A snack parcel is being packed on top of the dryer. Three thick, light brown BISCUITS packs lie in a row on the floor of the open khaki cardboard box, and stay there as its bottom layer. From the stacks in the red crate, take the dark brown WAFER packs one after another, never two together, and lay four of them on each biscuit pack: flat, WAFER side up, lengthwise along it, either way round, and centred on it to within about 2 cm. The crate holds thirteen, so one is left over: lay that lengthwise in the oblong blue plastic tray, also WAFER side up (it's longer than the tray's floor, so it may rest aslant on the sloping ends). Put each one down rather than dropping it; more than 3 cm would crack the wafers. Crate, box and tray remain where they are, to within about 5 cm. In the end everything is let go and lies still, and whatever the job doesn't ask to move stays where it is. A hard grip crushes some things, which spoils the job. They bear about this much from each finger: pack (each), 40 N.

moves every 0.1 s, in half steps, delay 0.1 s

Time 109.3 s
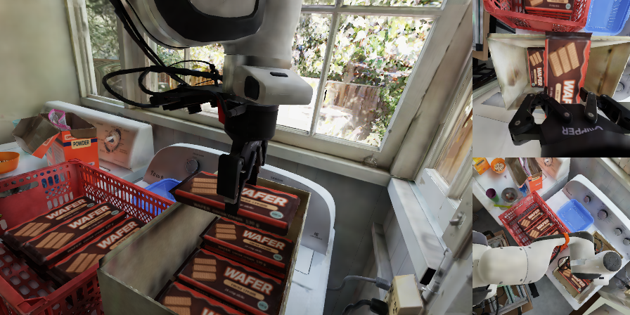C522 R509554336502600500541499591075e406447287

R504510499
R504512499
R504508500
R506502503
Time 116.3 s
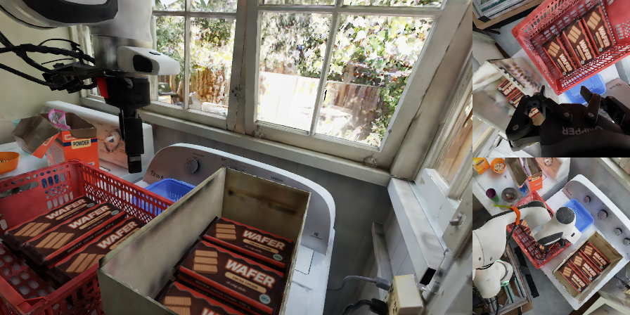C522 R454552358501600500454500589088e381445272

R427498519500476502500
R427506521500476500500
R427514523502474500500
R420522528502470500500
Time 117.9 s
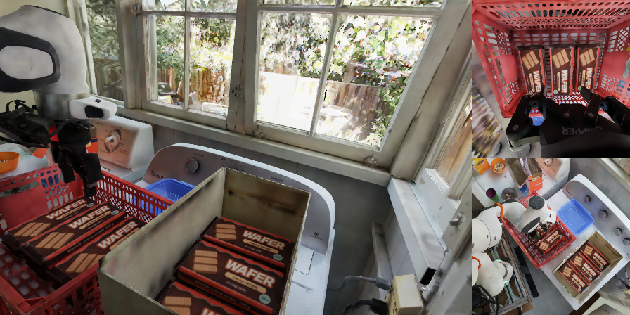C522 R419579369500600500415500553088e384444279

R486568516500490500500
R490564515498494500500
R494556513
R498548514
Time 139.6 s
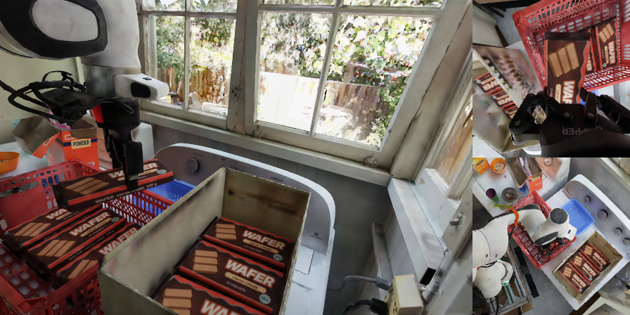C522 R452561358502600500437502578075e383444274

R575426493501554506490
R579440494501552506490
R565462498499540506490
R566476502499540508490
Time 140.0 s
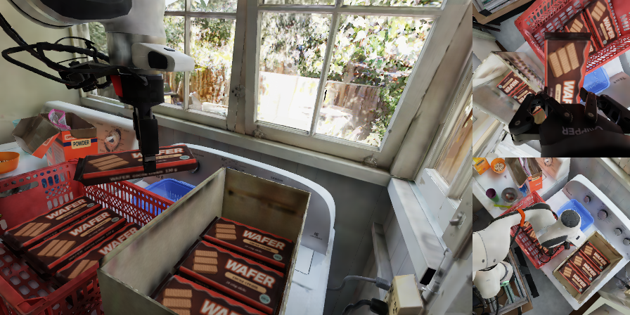C522 R464550357503600501460501591075e383444275

R572486503499540508490
R564490504497536508490
R572492503497536508490
R578494502497540506490
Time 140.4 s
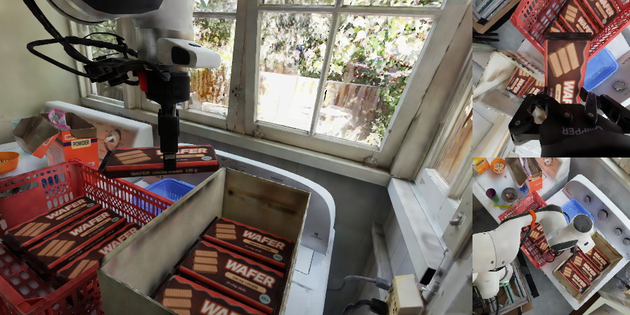C522 R475548356502600501478500598075e389444279

R568494502499534506490
R574496501499536506490
R581498500497538506490
R568496502497534506490
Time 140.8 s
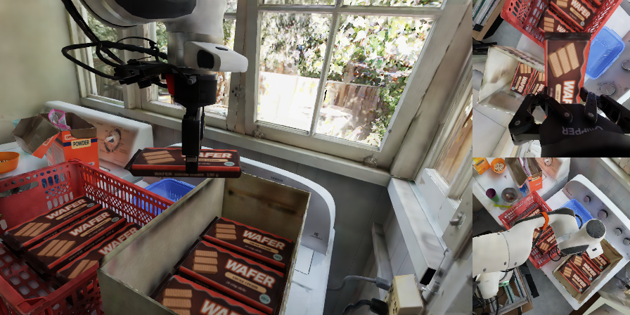C522 R487548356502600501496499600075e396445284

R574498503497536506490
R580500502497540506490
R568500502497534506490
R574502501499534506490
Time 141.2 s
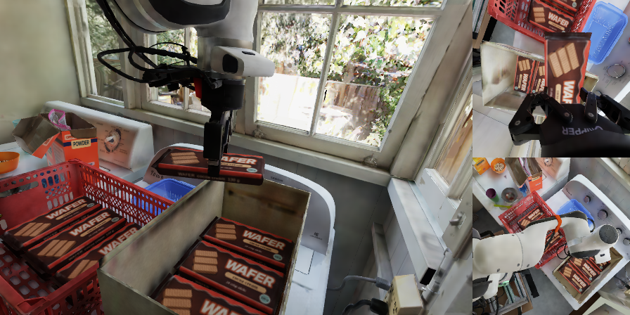C522 R498549356502600501515499599075e403446289

R574506501499534506490
R572506503499534506490
R550502504499524506490
R539506507499516506490
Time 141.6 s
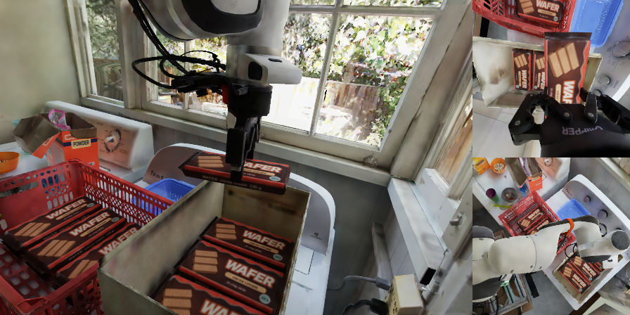C522 R510550355503600500532499595075e411449293

R529508508499510506490
R527508507501508506490
R524508505501508506490
R520506504501506506490
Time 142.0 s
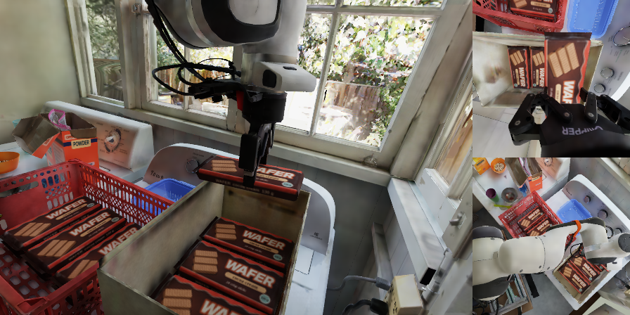C522 R516552355503600499537500593075e415451296

R511506505501504506490
R503508508501504506490
R497512508501502506490
R495512507503502506490
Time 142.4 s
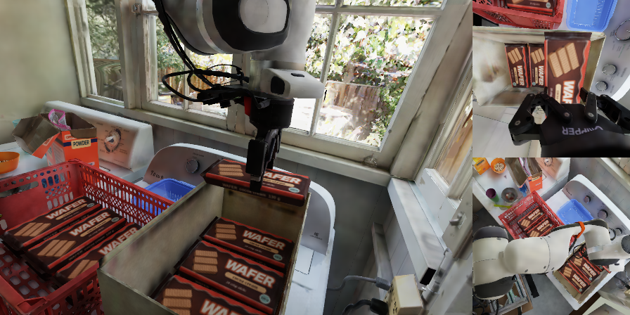C522 R519554355502600499539500592075e418453297

R495510507503502506490
R497504508503502504490
R497500510
R497496510
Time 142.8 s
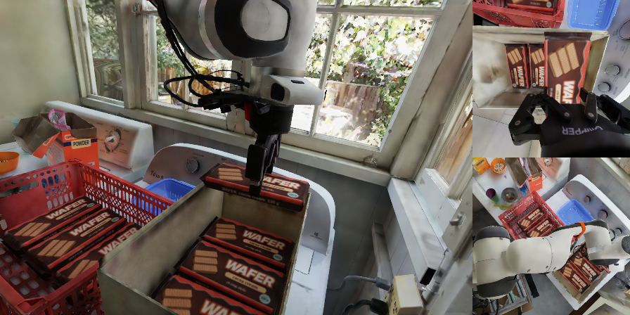C522 R519556354501600498539502592075e419453298

R497496510
R497496510
R495496509
R495498507
R495498505
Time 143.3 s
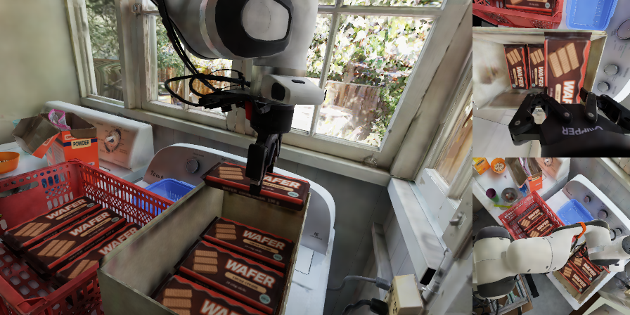C522 R519556355501600499540501592075e419453298

R496500503
R496500501
hold
hold
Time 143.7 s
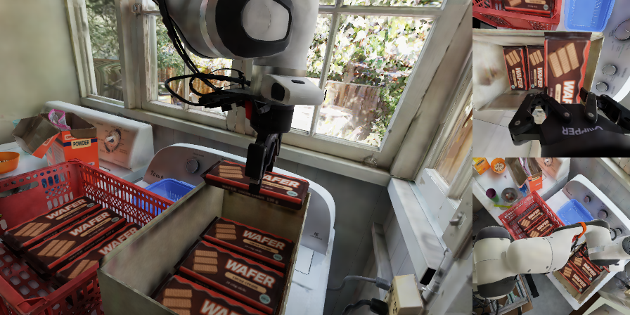C522 R519556356500600500541500591075e419453298

hold
hold
hold
R502516500
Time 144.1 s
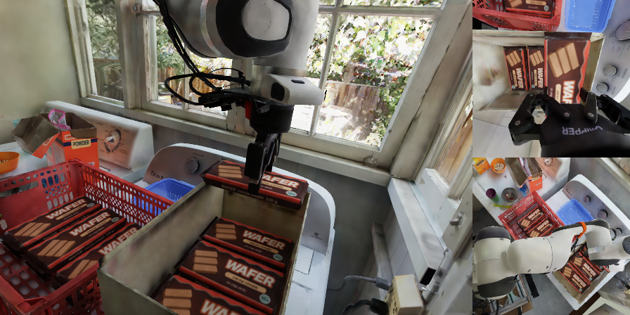C522 R518556356500600500540500591075e419454298

R504532500
R506560503
R509582505
R509584505
R509592507
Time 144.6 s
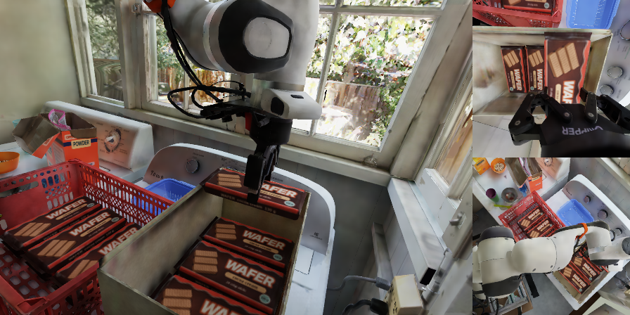C522 R519563356498600499540502591075e422455300

R507594509
R507594511
R505596511
R503598512
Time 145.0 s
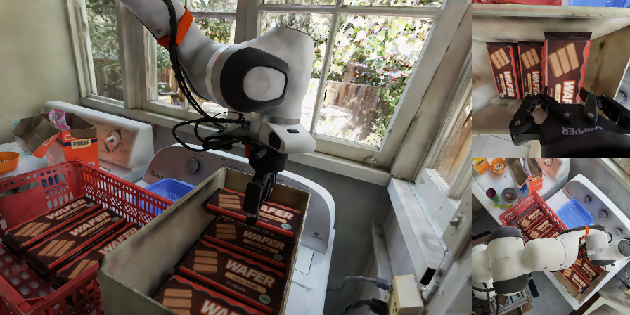C522 R520577357498600499540502591075e427459303

R499584508
R496570503
R494546501
R492528499
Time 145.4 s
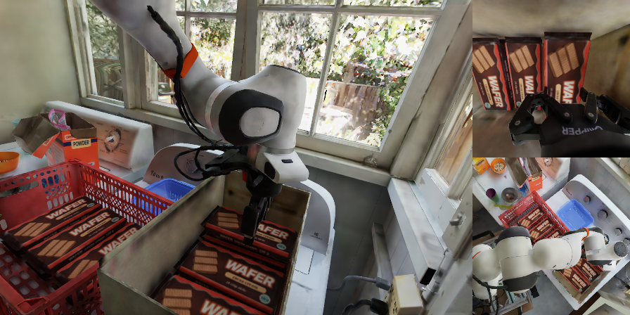C522 R520590358498600499541502591075e432464307

R492512499
R492508499
R492508499
R492508499
R492510499
R492510499
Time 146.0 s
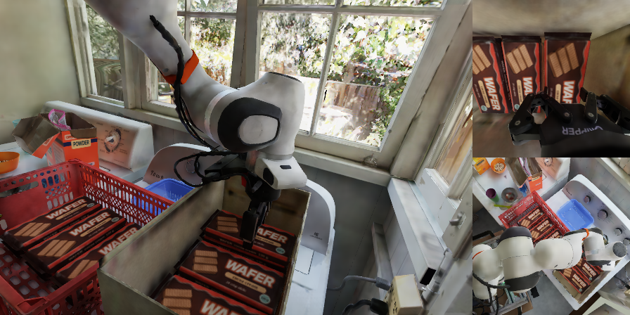C522 R520591358498600499541502591075e433465307

R490508497500498496514
R490508497500498498513
R490484497500498500513
R491458495500498500506
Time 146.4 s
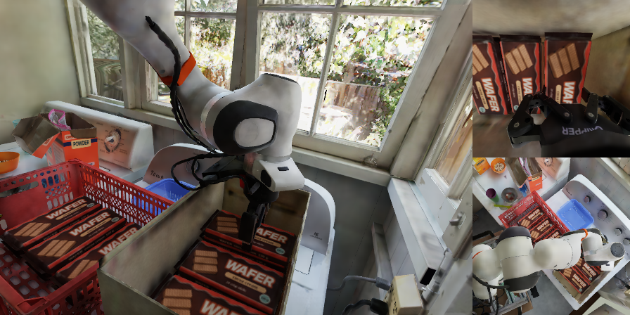C522 R520592358500600500540500592085e432464307

R489408489
R480366481
R456342484498498502500
R433332490498496502500
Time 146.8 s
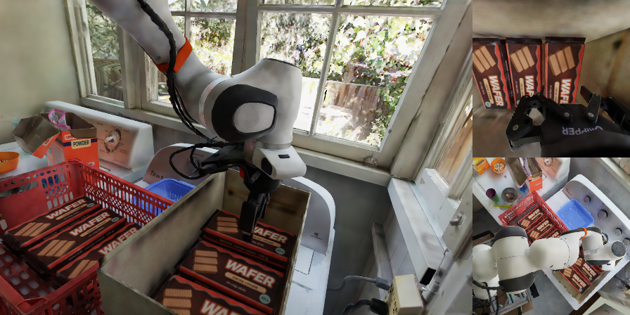C522 R519583358501600501539499592088e428460304

R401348500496482501500
R378368505496468501500
R375404503494462501500
R381430500494462499500
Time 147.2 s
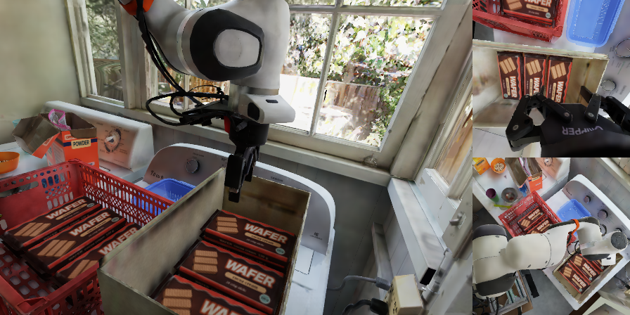C522 R507562362500600503530498595088e415452298

R392448495494464499500
R421464486494472499500
R425468487492472499500
R423470491492472499500
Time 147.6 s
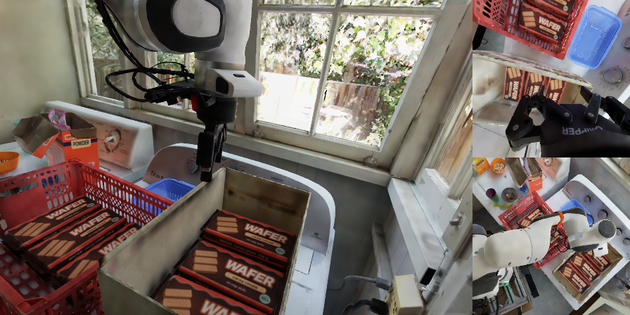C522 R492556365499600503513497599088e405447292

R412470497494468497500
R426472495494474497500
R424472495494474497500
R422474494494472497500
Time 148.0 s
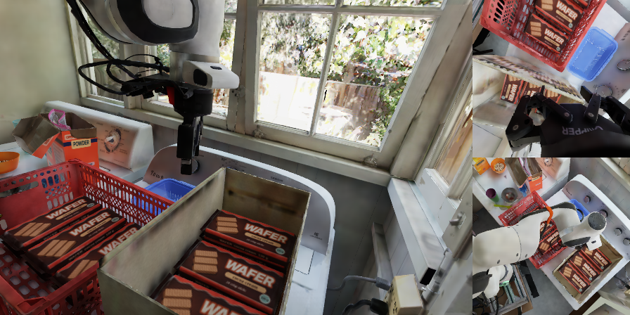C522 R480554367499600502499498600088e399446289

R414476497494468497500
R428478495494474497500
R424480497494474497500
R422482498496472498500
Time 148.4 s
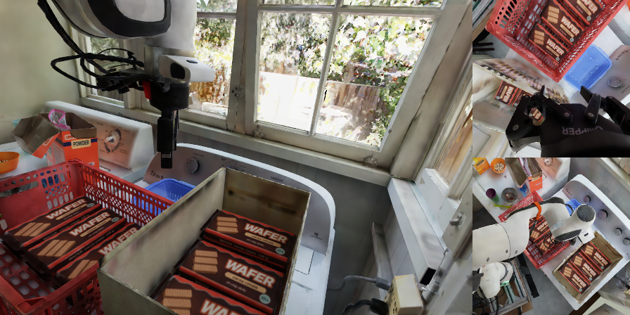C522 R469553369499600502484498599088e394445285

R413484501496468498500
R430484499496474498500
R427484501498474498500
R423486505498472498500
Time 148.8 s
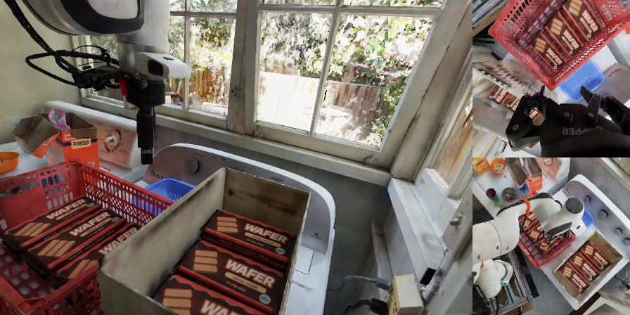C522 R457554371499600501470499595088e389444282

R414490508498468498500
R429488507498476498500
R426492509500474498500
R426494509500472498500
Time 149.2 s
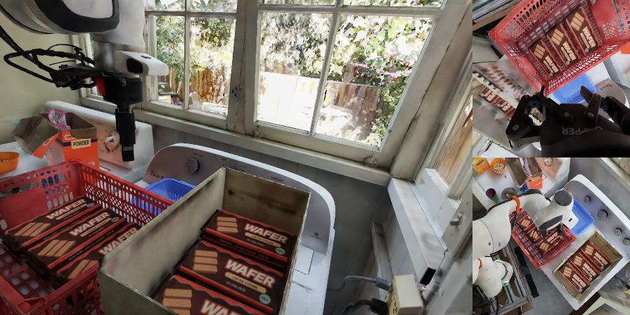C522 R445554373499600499456500590088e385444279

R418498514502470500500
R434496512502476498500
R432502514502476498500
R432506514502472498500
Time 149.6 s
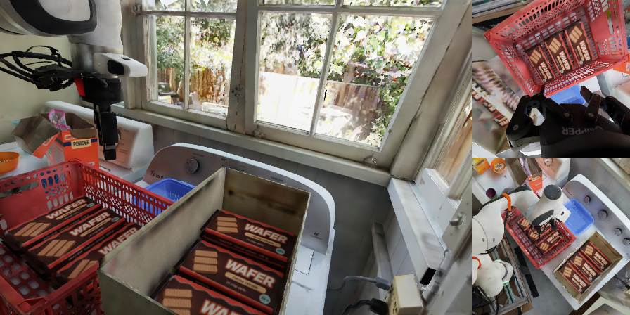C522 R433556375499600499443500582088e383444277

R421510517502470498500
R436506514502476498500
R436512514502474498500
R436518516502472498500
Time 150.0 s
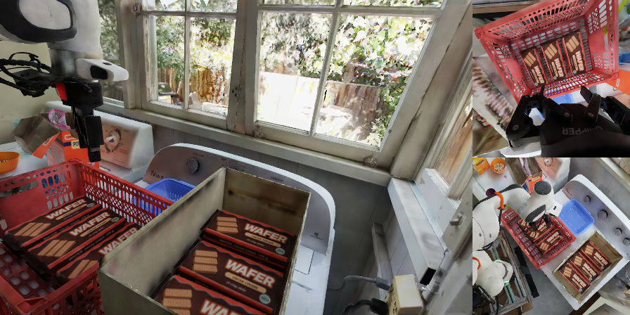C522 R421560378499600499432500573088e382444277

R429526518502468498500
R441520517502476498500
R443532519502474500500
R445540521502472500500
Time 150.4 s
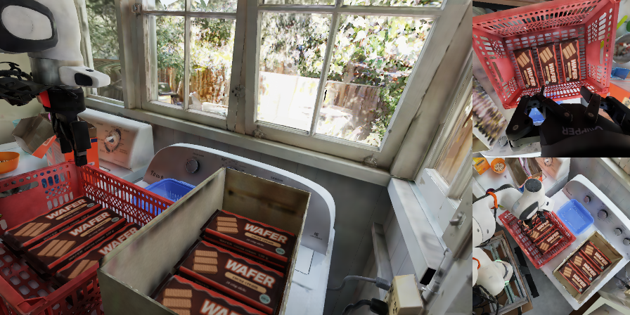C522 R411565379500600499422500563088e382444277

R441552523500468500500
R451544522500476500500
R455552521500480500500
R461558521500484500500
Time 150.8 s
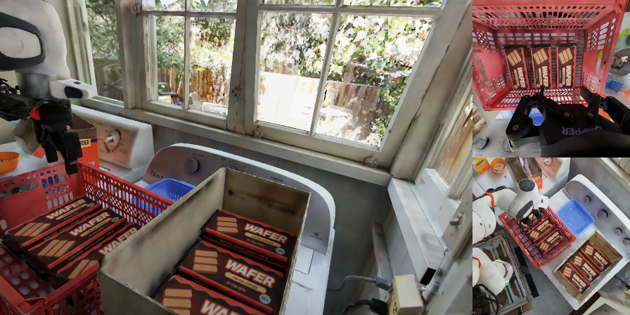C522 R402572381500600500414500551088e383444281

R461570521500484500500
R469558520500488498500
R475566519498492498500
R481572520
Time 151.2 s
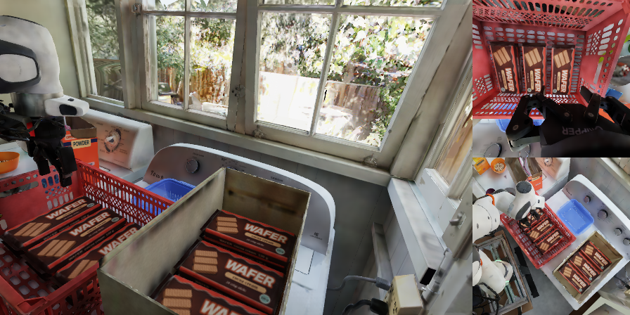C522 R396582382499600500411499545088e386445289

R483578520
R486568518
R490562517
R496554518
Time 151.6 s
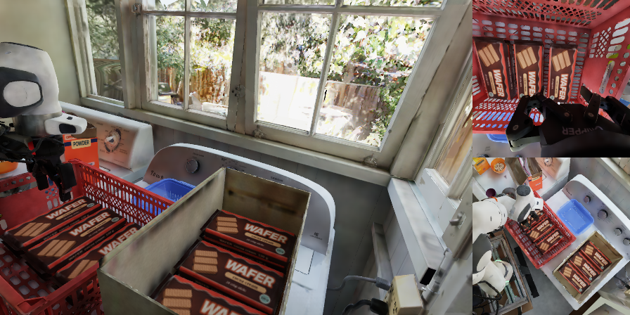C522 R394593382499600499410499543088e390447298

R500546518
R502538518
R506532519
R510520519
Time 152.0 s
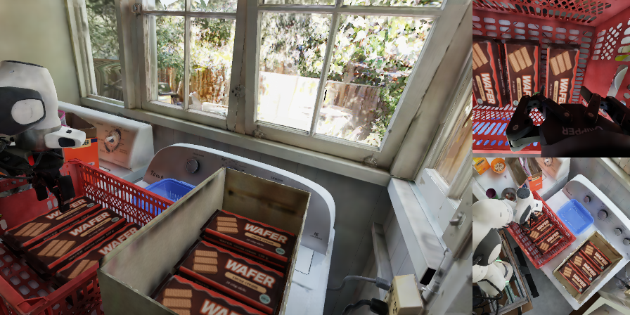C522 R392601382499600499409499542088e393449305

R509514521
R511512522
R509512523
R509514521
